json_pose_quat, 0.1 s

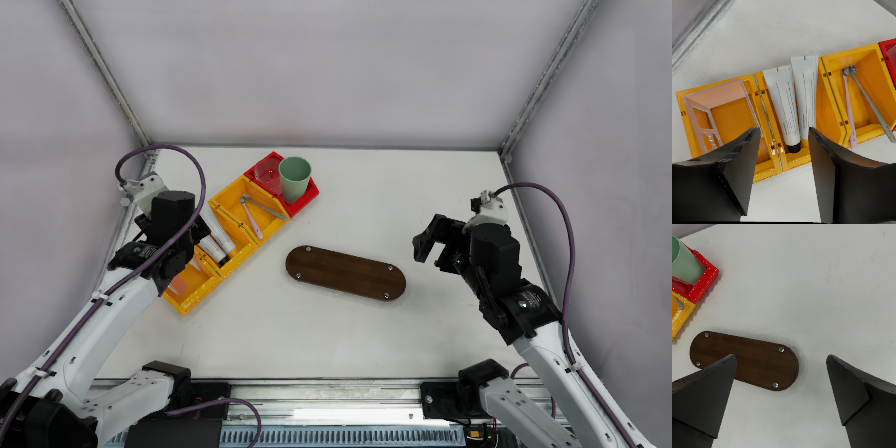R 269 -229 214, 88 12 -46, -3 -95 -32, 91. L 319 313 189, 76 38 -53, 53 -83 15, 46. Camera -115 3 862, 55 -3 -83, -1 -100 3
{"right": {"position": [0.269, -0.229, 0.214], "rotation": [0.130, -0.848, 0.095, -0.504], "gripper": 0.091}, "left": {"position": [0.319, 0.313, 0.189], "rotation": [0.070, -0.830, -0.279, -0.479], "gripper": 0.046}}

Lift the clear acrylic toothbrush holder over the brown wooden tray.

{"left": {"position": [0.314, 0.330, 0.177], "rotation": [0.142, -0.814, -0.335, -0.453], "gripper": 0.045}}
